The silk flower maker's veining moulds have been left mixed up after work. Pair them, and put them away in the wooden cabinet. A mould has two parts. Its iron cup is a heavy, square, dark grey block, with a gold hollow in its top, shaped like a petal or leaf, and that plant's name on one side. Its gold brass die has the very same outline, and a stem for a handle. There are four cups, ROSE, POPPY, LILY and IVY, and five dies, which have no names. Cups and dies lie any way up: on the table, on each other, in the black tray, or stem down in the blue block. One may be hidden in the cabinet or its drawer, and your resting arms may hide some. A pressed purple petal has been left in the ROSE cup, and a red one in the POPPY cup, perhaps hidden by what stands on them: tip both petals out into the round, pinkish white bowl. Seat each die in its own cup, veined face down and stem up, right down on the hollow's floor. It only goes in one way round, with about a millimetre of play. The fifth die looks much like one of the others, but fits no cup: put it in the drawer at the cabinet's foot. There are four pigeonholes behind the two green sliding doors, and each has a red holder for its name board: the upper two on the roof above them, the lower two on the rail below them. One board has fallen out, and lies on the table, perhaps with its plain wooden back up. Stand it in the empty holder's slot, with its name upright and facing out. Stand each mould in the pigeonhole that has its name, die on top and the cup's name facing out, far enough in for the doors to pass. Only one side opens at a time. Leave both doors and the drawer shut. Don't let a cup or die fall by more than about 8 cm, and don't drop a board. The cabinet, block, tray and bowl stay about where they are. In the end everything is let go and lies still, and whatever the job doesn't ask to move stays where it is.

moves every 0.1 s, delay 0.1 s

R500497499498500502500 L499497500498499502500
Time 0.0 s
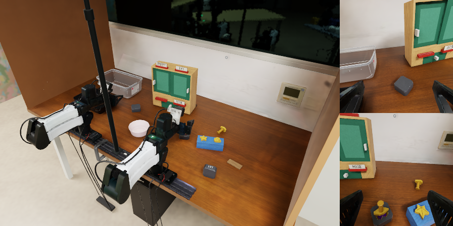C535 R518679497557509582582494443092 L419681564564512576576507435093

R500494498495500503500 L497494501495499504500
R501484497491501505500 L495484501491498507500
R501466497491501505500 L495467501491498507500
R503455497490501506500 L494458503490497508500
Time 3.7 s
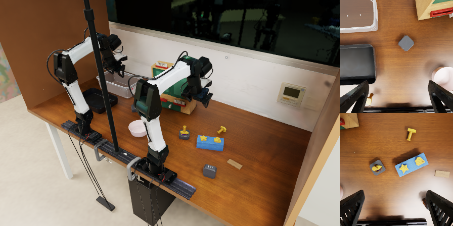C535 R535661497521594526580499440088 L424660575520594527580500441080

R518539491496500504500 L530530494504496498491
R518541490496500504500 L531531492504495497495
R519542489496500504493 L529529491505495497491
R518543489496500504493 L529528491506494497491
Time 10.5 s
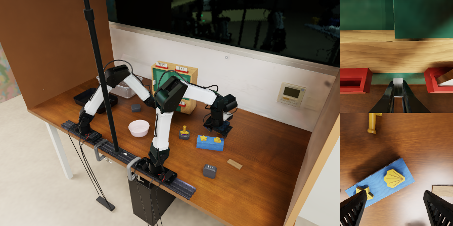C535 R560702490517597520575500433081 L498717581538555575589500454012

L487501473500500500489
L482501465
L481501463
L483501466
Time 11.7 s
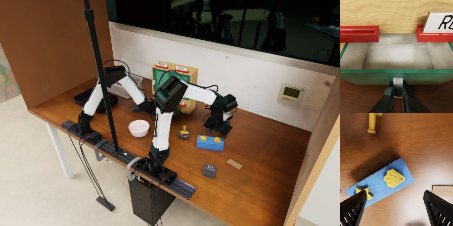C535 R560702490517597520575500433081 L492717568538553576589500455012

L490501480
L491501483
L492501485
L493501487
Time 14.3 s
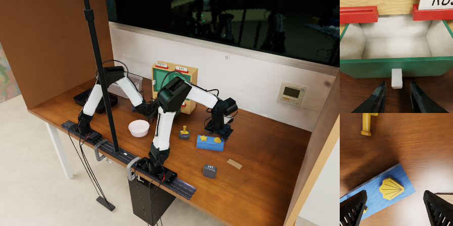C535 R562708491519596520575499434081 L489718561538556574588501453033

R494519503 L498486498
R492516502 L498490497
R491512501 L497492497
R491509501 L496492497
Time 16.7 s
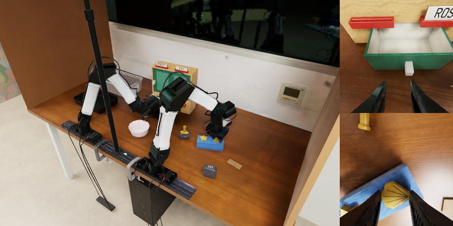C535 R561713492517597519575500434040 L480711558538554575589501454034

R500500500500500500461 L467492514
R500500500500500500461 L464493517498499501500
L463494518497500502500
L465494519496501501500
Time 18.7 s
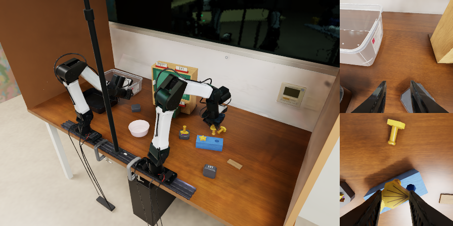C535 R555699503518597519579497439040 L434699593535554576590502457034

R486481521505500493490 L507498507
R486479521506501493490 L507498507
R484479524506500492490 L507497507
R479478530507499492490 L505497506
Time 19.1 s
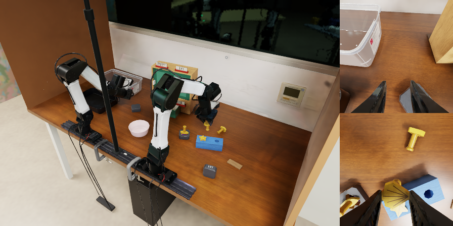C535 R547698513521595521581495442040 L435699594536555575590501456034

R485479522506500493490 L503499503
R486478520506501494490
R483478523507501493490
R477477530508500493490
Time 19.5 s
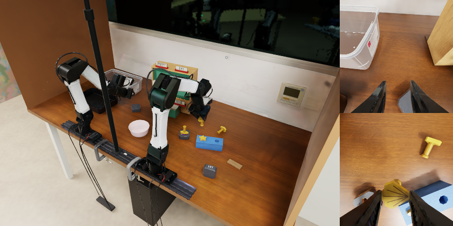C535 R541698520523594524583493445040 L436699594538555575589500455034

R484478521508501494490
R485477520508502495490
R483476522508501495490
R477475529509500494490
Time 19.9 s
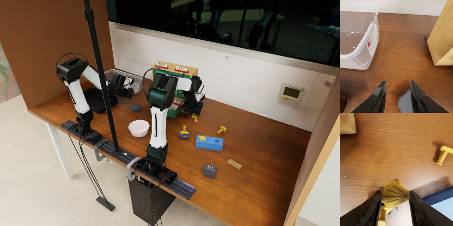C535 R533697528525593528584493447040 L436699595538555575589500455034

R485476523509501495490
R486475523510502495490
R483474526510501495490
R477473531510500495490
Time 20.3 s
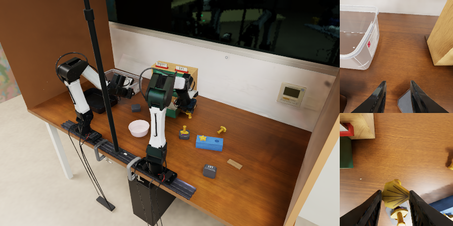C535 R523695536527591533586493449040 L436699595538555575589500455034

R484475524509501496490
R486473527511502496490
R484473531511501496490
R477472536512500497490
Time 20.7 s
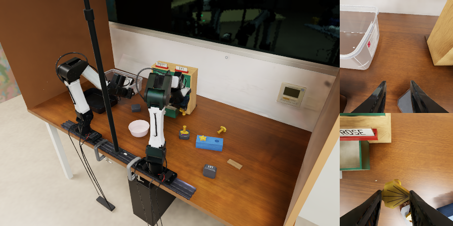C535 R516694541528589537587493451040 L436699595538555575589500455034

R485475529510501497490
R485475528510501498490
R482474530511501498490
R474473535512500498490
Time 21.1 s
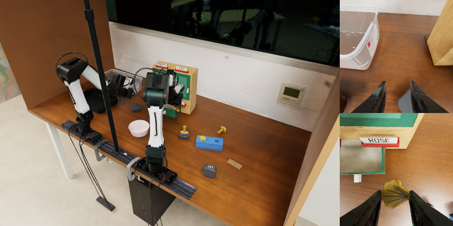C535 R507693548527587542588495453040 L436699595538555575589500455034

R482474528510501498490
R483474528511501499490
R482473530511501499490
R478472532512501499490
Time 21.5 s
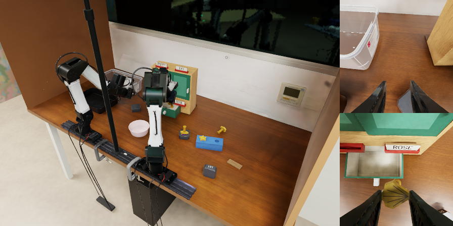C535 R498691555526584547590497456040 L436699595538555575589500455034

R483474527511501499490
R491479524510502499490
R496483524509502499490
R497485524508502499490
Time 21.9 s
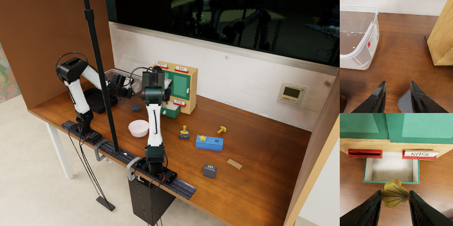C535 R491691562525582552590500457040 L436699595538555575589500455034

R498483519507501499490
R502482516507502499490
R505482516508502499490
R506485515507502499490
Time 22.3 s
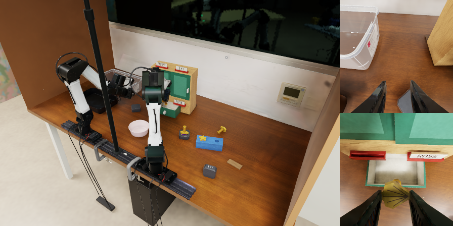C535 R490693564525581553590501457040 L436699595538555575589500455034

R507488513506502499490
R507490511505502499490
R508491511505502499490
R507491509504502499490
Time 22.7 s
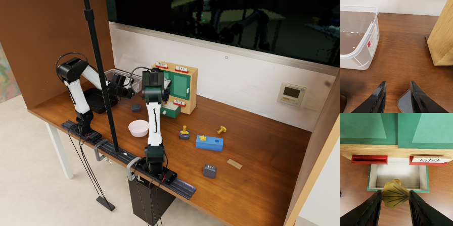C535 R490693566525580555590501457040 L436699595538555575589500455034

R506491507503502499490
R506489506503502499490
R507488506504502499490
R507487506504502499490
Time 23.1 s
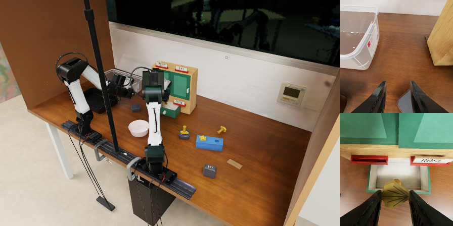C535 R490694566525580555590501457040 L436699595538555575589500455034

R506487506504502499490
R506488505503502499490
R506488506503501500490
R505488506503501500490
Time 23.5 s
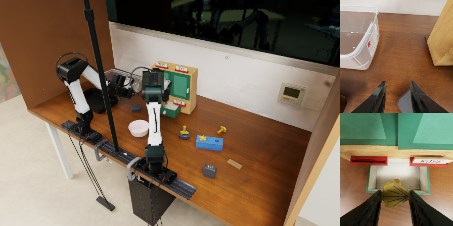C535 R491694567526579555590501456040 L436699595538555575589500455034

R504491504
R501495501
R500497500
R500497500
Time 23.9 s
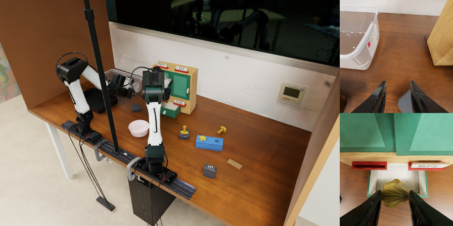C535 R492692568526578556590502456040 L436699595538555575589500455034

R500497500
R500497500
R500498500
R500498500
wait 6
R500506502
R500513504
R501521506
R502531505
R503542502496500500490
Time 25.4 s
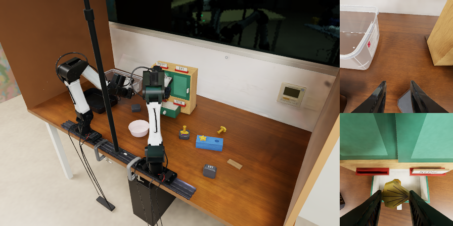C535 R492690571526575560589504456040 L436699595538555575589500455034

R502547499494499500490
R501544494493499500490
R500543493492499500490
R500540493493499500490
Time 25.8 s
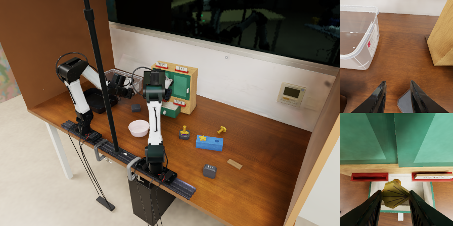C535 R493695574527574562589505455040 L436699595538555575589500455034

R500540493493498500490
R500540492492498500490
R499538491492498500490
R498537492492498500490
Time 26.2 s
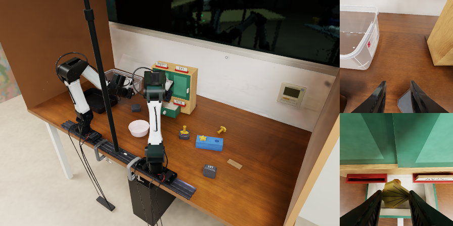C535 R494698575527574561589505455040 L436699595538555575589500455034

R498536492493498500490
R499537493493498500490
R499535492493498500490
R499533490493499500490
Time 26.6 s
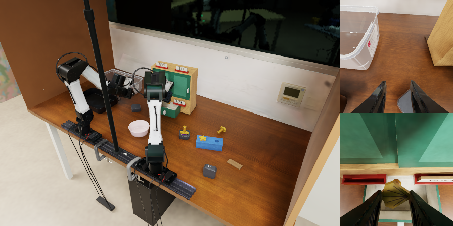C535 R494700576527574561589505455040 L436699595538555575589500455034

R498530490493498501490
R498529489493498501490
R498529489493499501490
R497529489493499500490
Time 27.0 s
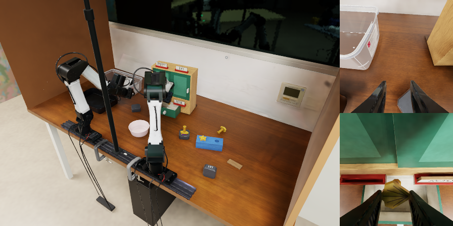C535 R495702576527575561589505455040 L436699595538555575589500455034

R497525491494499500490
R498516494497499500490
R498505498
hold
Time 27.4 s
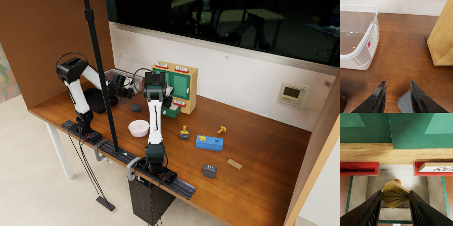C535 R494709573526578557589502455040 L436699595538555575589500455034

R498499500
R499499500
hold
hold
R499498501
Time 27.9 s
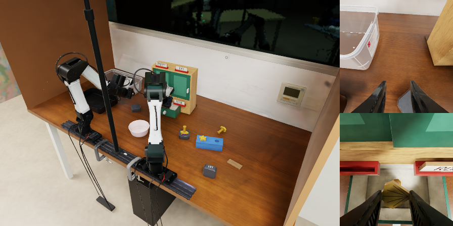C535 R494709573526578557589502455040 L436699595538554575589500455034

R499498501
R499498501
R500498501
R500498501
R500498501500500500514
R500498501500500500510
R500498501500500500508
R500498501
R497491496
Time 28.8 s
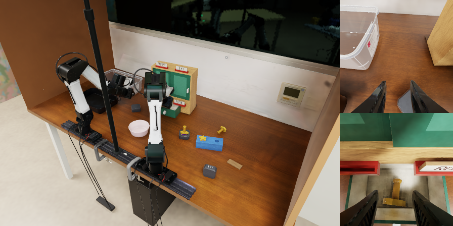C535 R494709573526578557589502455049 L436699595538554575589500455034

R493485491
R492472488
R491459487
R491451487503500500500
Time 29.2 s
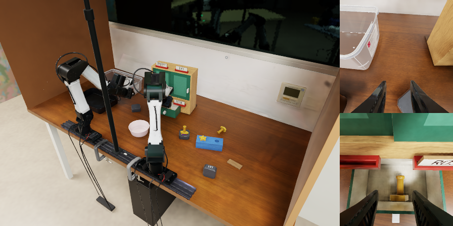C535 R493706570526580555590501456049 L436699595538554575589500455034

R493449488504501499500
R490464492509501496492
R487476496515502493492
R486502485514502493491
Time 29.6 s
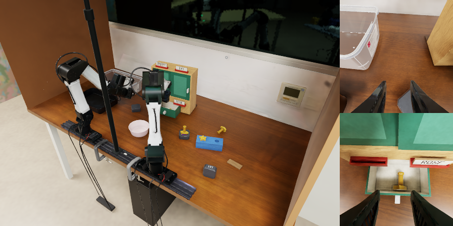C535 R490694567527575560591502458043 L436699595538554575589500455034

R489527473508503493494
R495535470505504493500
R497531473505504494500
R500516481503504496500
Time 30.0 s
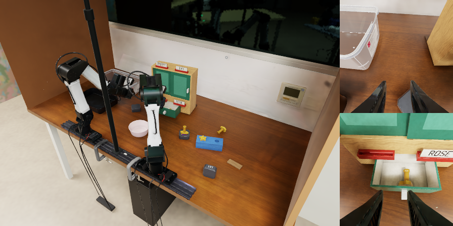C535 R485701562531565570591501459036 L436699595538554575589500455034

R502514483503504497500
R502513486505504497500
R501515484503503498500
R501518485501503498500
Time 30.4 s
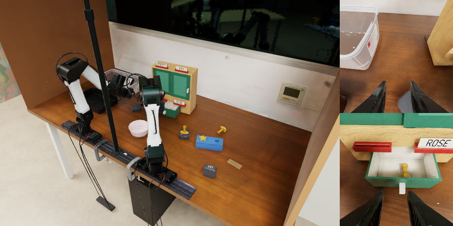C535 R484705559534559573590500457036 L436699595538554575589500455034

R502517487501502498500
R502519488
R502522487498502498500
R501521488497502498500
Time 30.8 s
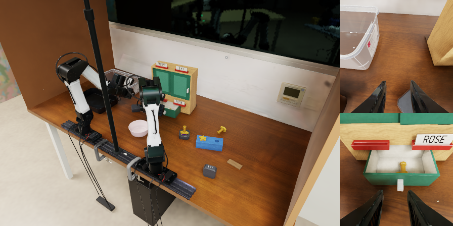C535 R485706557535555576590502456036 L436699595538554575589500455034

R501520489497502498500
R501520490498502498500
R502521489
R502520489497501498500
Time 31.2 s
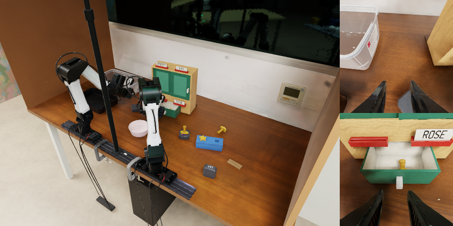C535 R485709556537553576590502456036 L436699595538554575589500455034

R502516490497501498500
R501513492497501499500
R501512492496501499500
R501512492496501499500
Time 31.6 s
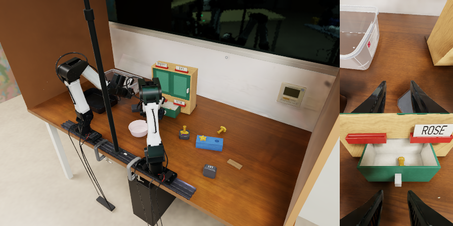C535 R485710556537553577589502455036 L436699595538554575589500455034

R501512492497501499500
R501511493497500499500
R500508495
hold
hold
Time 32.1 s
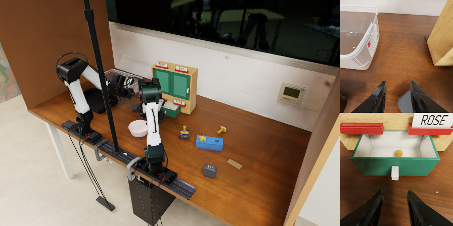C535 R485713554538555575589499455036 L436699595538554575589500455034

hold
hold
hold
R505504509
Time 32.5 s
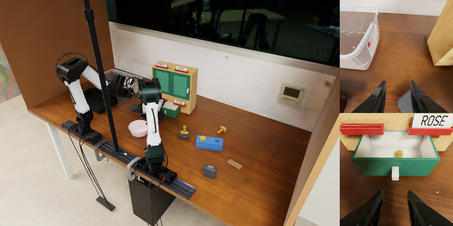C535 R485713554538554575589500455036 L436699595538554575589500455034

R511508518500501500500
R513507524
R514498531
R512490532504499501500
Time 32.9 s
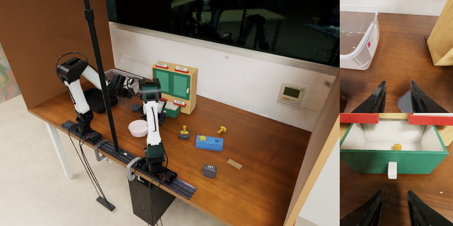C535 R487718556539557573589497454036 L436699595538554575589500455034

R510490531504499501500
R511490532503499501500
R513490534503499501500
R515490535
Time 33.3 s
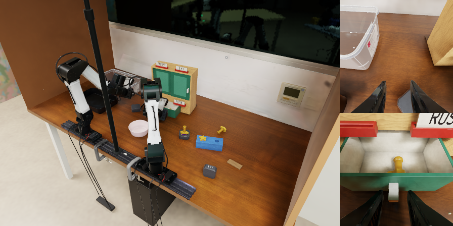C535 R491718564540555573589498453036 L436699595538554575589500455034

R516490536
R512491528
R511490526502498501500
R511490525
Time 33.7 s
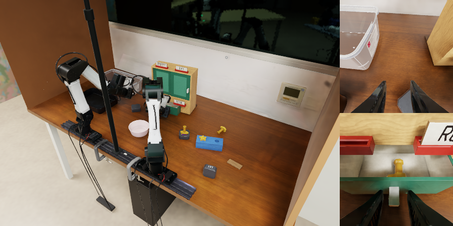C535 R494718570540555573589498454036 L436699595538554575589500455034

R512489527503498501500
R510489522503499501500
R509489520503499501500
R509489519503499501500
